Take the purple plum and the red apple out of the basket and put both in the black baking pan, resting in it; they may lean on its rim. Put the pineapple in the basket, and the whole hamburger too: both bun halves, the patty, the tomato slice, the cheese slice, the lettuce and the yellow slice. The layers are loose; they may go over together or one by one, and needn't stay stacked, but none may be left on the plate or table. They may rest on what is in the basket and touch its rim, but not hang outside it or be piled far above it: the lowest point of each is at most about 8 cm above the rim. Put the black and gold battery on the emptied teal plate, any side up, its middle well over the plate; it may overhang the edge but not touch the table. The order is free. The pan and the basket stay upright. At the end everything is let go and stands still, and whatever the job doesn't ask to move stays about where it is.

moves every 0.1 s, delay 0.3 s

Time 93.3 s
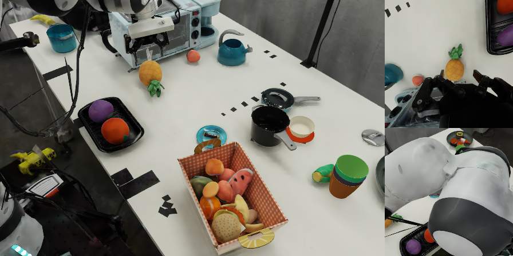C546 R459665493503600502405503468088e428549387

R498505503497503503500
R497505503497502503500
R498504504498502503500
R499503504
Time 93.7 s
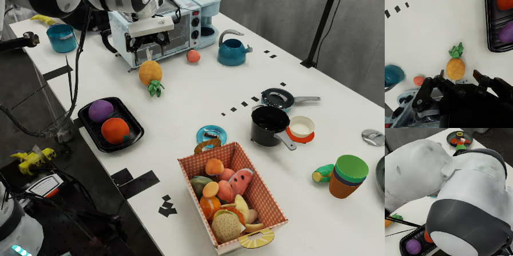C546 R460665493502600501405502470088e429550388

R500502502
hold
hold
hold
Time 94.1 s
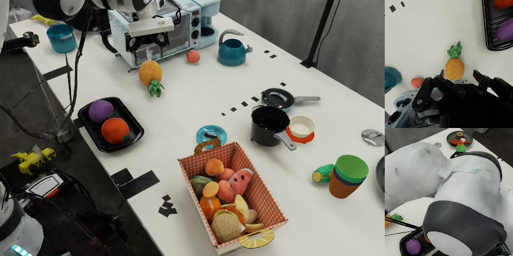C546 R459666494499600500404499471088e429552389

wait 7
R500504498
R500509498
R500524497
R500538497500501500500
R500545499
R501548502
